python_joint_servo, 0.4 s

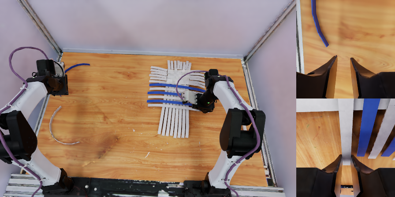R joints -2 118 86 -61 -8 -86, 365 -329 26, -6 14 -99, 99 -11 -8, 14. L joints 10 112 80 -29 -5 5, 434 396 62, 45 16 -88, 14 -98 -12, 24. Camera 49 -48 855, 41 1 -91, 2 -100 0
right.servo_j([-0.040, 2.068, 1.495, -1.059, -0.135, -1.503])
right.gripper.move(0.014)
left.servo_j([0.168, 1.951, 1.398, -0.514, -0.087, 0.088])
left.gripper.move(0.024)

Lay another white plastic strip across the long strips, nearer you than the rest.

right.gripper.move(0.000)
left.servo_j([0.257, 2.056, 1.593, -0.719, -0.041, 0.016])
